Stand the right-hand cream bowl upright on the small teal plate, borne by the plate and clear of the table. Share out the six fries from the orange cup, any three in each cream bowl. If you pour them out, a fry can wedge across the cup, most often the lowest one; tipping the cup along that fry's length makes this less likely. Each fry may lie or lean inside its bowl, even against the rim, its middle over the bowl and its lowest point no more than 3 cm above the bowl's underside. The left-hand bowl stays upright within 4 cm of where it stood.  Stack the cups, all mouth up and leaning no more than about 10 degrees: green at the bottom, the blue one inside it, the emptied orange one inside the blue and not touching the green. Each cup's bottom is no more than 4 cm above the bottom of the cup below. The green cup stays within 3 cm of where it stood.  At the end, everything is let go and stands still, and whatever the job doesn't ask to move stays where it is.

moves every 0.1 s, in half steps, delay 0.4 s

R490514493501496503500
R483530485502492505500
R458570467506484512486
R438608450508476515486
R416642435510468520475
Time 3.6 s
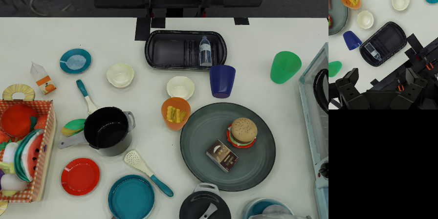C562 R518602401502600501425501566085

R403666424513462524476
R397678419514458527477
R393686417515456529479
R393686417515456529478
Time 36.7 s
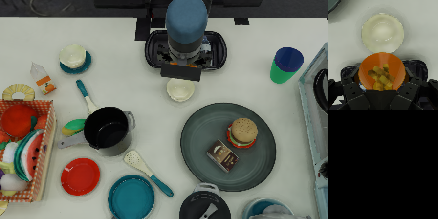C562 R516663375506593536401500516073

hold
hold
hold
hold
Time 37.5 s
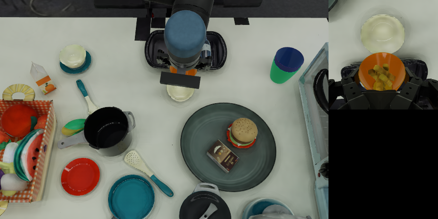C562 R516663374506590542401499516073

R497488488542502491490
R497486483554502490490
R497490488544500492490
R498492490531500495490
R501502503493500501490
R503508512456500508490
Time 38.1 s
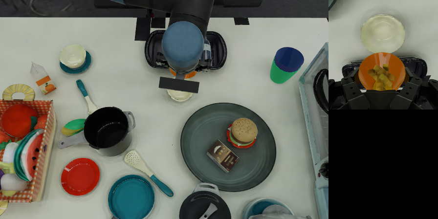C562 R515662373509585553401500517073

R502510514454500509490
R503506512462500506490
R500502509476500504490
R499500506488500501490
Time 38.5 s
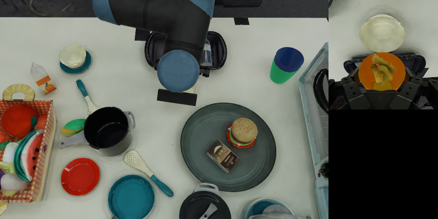C562 R515662372510580559401500517073

R498500504493500501490
hold
hold
hold
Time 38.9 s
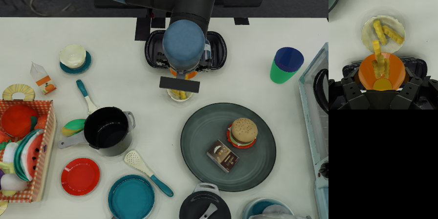C562 R516663373507588546401499517073

hold
hold
hold
hold
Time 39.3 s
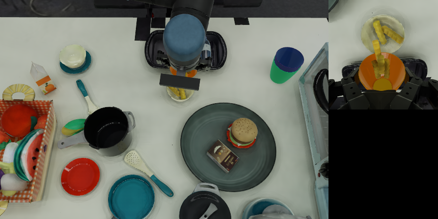C562 R516663374507589544401499517073

R500496496520500496490
R498494490538500494490
R497490483555500491490
R498486477565500489490
R499488479554500490490
R501492485538500494490
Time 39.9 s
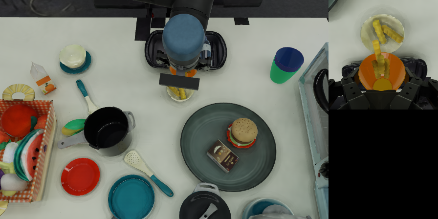C562 R515663374508588547401500517073

R504504502486500502490
R505514518439500511490
R506516520434500513490
R505512518444500511490
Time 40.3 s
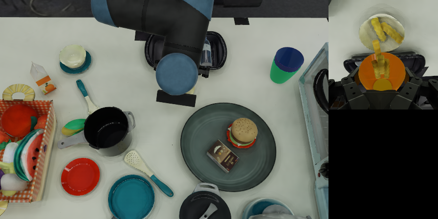C562 R515661372511575565402500517073

R504506511465498508490
R502502505482498505490
R501500503492500503490
hold
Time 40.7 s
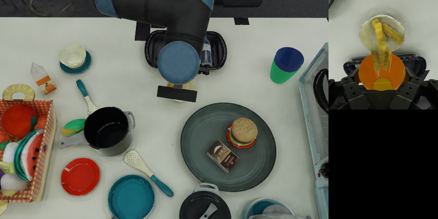C562 R515663373509585552402500517073

hold
hold
hold
hold
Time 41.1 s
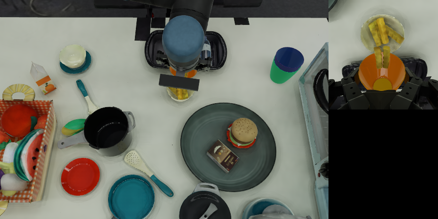C562 R516663374507589545401499517073

hold
R500490500496498500490
R501478503488498501490
R477466511484496501490
R452458521479494503490
R407466537483490503490
R367474549488484501490
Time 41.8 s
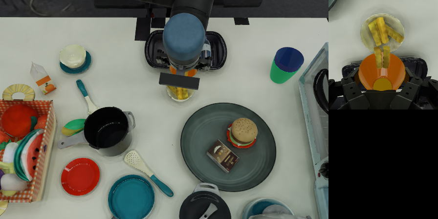C562 R516662374507590544402499517073

R335484561493482501490
R317492567496478500490
R307496569498478499490
R303498572498478499490
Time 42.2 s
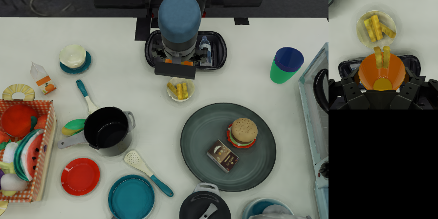C562 R509658377505593537401499514073

R301498573500478500490
R301498573500478500490
R301498573500478500490
R301498573500476500490
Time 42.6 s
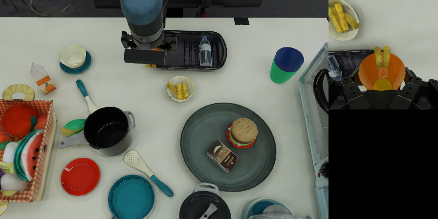C562 R487657384502593536400500505073

R300498574500476500490
R300500574500476500490
R311506569502478501490
R323512563504480500490
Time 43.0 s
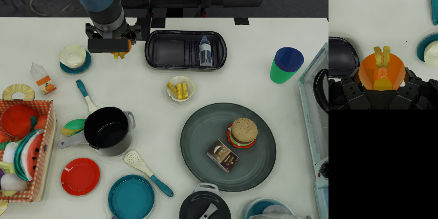C562 R463656392498593536400500496073

R369524546510486503490
R411536528514490502490
R448532515514494502490
R472524507510498503490
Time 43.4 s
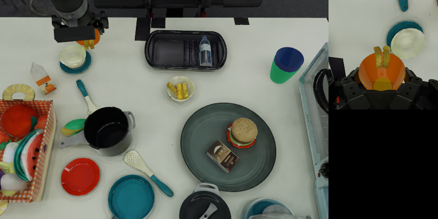C562 R440656401495593536401500486073

R484516501506500501490
R491508500
R494504499
R496502498
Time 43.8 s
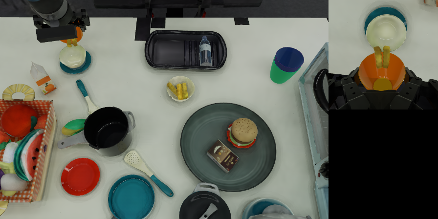C562 R430660404493591541402500482073

hold
hold
hold
hold
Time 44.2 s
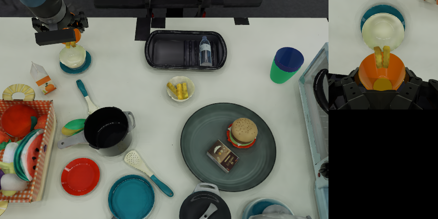C562 R429661404492591542402500483073

hold
R501500498508500502490
R502500496518500504490
R501500489535500506490
R501498485549500508490
R501496480559500511490
R502494477565500512490
R503492475565500513490
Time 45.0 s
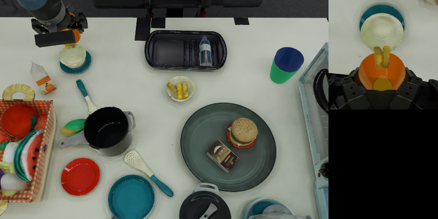C562 R429661404492589546401500483073

R504490473563500513490
R504490473561498512490
R504490473559498511490
R504490478551498509490
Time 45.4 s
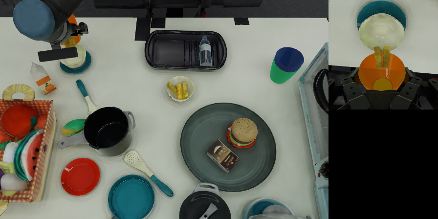C562 R429661402489574566401500484073

R503492479545498508490
R502494486530500506490
R503496490520500505490
R501498494510500503490
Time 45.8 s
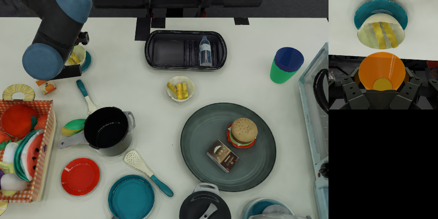C562 R430660399486555583401500484073

R502500496
hold
hold
hold
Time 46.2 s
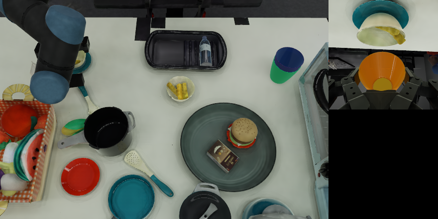C562 R430659398485544589401499484073

hold
hold
hold
hold
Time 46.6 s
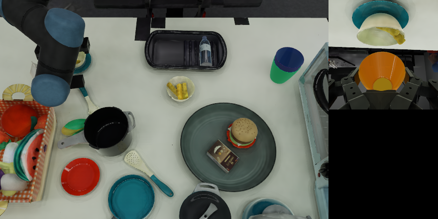C562 R430659397485543589401499483073

R499484506487500498490
R497466512474500494490
R499432521450500489490
R500404531429498486490
R532400526420494477490
R562406519417488469490
R614430504424478459490
R656452489434470453490
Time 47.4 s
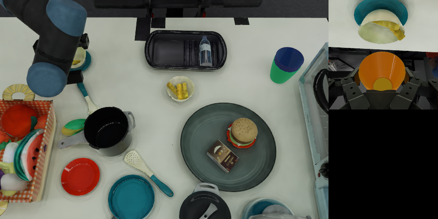C562 R430655398486552584401500483073

R688470478441464447490
R709480472445460444490
R720486468447458444490
R727488467448456442490
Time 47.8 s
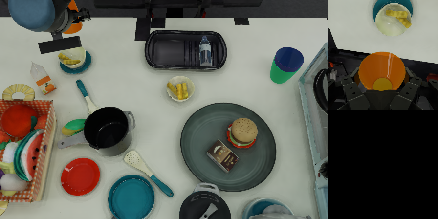C562 R439644400492580560403507477073

R729490466450456443490
R730490464450456443490
R732490465450456443490
R732490465450456443490
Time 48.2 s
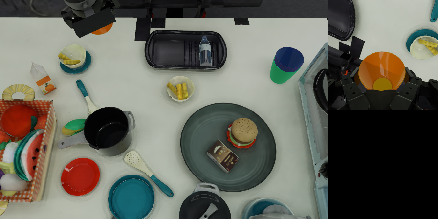C562 R460642397502591542410520461073

R732488465451456441490
R731488467451456441490
R731488467451456441490
R732488470451456441490
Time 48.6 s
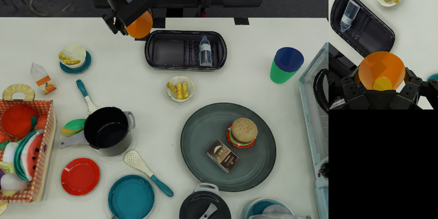C562 R491641392521595523428530438073

R732486470451456441490
R732486470449456440490
R732486470449456440490
R730486469449456440490
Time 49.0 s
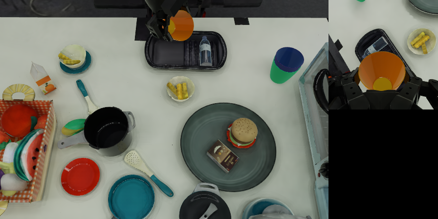C562 R518640387541591509449531420073

R729486471451456441490
R729486471451456441490
R713492474456460448490
R697500477462466455490
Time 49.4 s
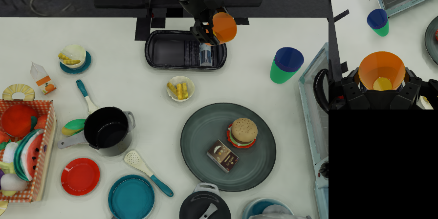C562 R542638384559581502469524408073

R663512483474476467490
R635522487484484479490
R599524492490490489490
R571524496496496494490
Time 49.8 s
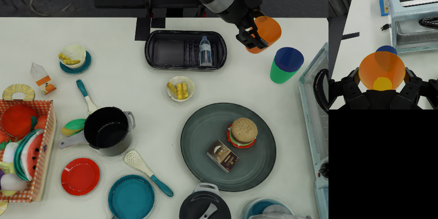C562 R569637379576565499491510401073

R545518499
R526512501
R513506502
R506504501
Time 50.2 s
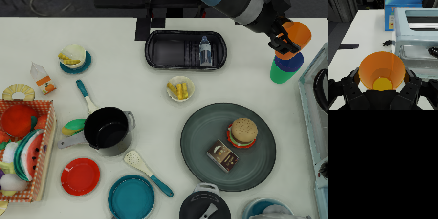C562 R588639377583556500500501400073

R504502502
hold
hold
hold
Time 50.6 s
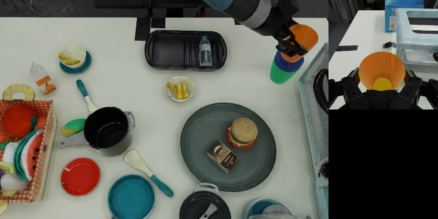C562 R590640377583556500500501400073

hold
hold
R498514499
R498528499
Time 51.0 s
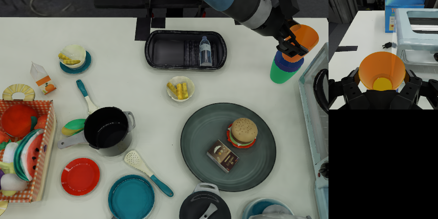C562 R591641377583556500500501400073

R496552498
R497572496498500499490
R497576496
R497574496
R496556498
R496540498
R496526498497500501514
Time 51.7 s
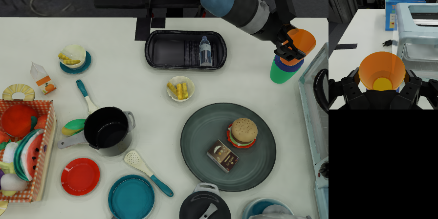C562 R591646377583555501500501400073

R496516498499500502512
R496510498500500500512
R496506498500500500512
R496504498500500500508
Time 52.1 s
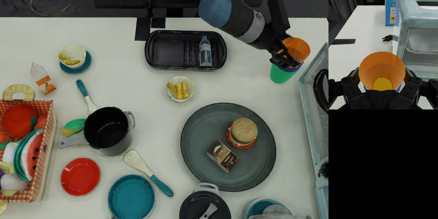C562 R591654377583555500500500400073

R497502496
R497502496
R497502496
R497500496
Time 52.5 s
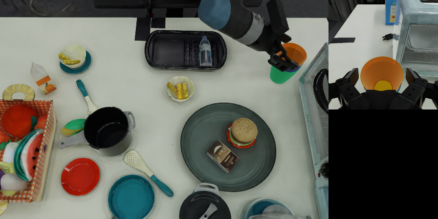C562 R591655377583555500500500400085

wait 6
R491492500
R481484502
R453464502500502500500
R428446501501504503500
R399448498510520511493
R378458495517534519493
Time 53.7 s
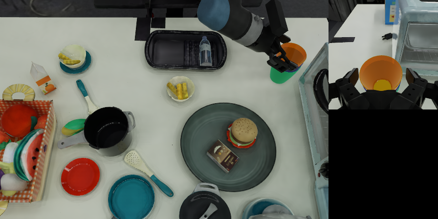C562 R590655377583555500500500400085

R359484492531558533484
R347506491540576541484
R338526491547590549481
R332536490552598554481
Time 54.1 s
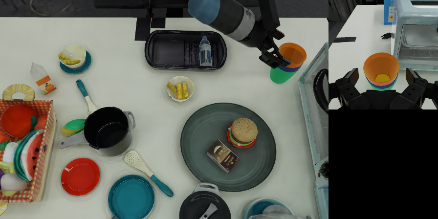C562 R581649376582557498496502400085

R330540489553602556480
R327542490553604556481
R327542490552604558480
R326542492552606558481
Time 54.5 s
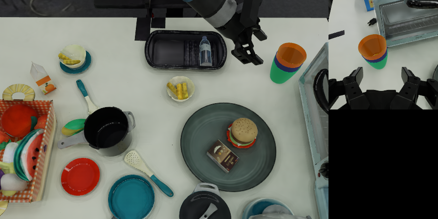C562 R562650375567572486464515408069

R328540493552604558480
R331538492552602558481
R349534491546592551483
R368530494542582547483
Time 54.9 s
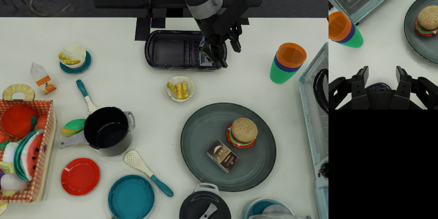C562 R542655374540590482426520436049

R398524495532562535492
R426518497523546527493
R454512498515530516500
R474508499508516511500
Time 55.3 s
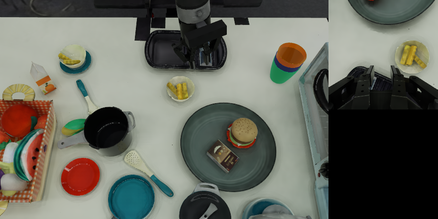C562 R522660373512599491404510475030

R489504499505508504500
R496504500
hold
hold
